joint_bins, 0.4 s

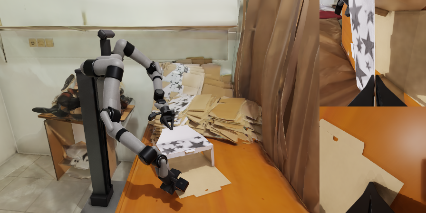R joints -3 32 23 -67 58 52 -10, 448 -476 14, 64 14 -76, -50 -67 -55, 0. L joints -54 17 -89 -95 -33 14 -13, 386 -203 187, 32 -74 -58, -25 53 -81, 2. Camera 406 -1202 681, -8 94 -34, 100 8 0

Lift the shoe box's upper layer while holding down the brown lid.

128 128 128 128 128 128 128 0 127 130 135 138 129 114 128 0
